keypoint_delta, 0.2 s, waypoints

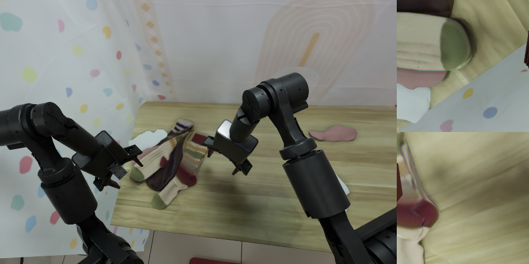R -7 716 238, -19 98 3, 79 16 -59, 84. L -292 680 200, 0 100 1, -70 1 -72, 83. Camera 807, -10 89 44, 99 11 0

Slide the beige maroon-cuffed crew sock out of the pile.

R454486482477486501495506519 L500500500497500497503500503
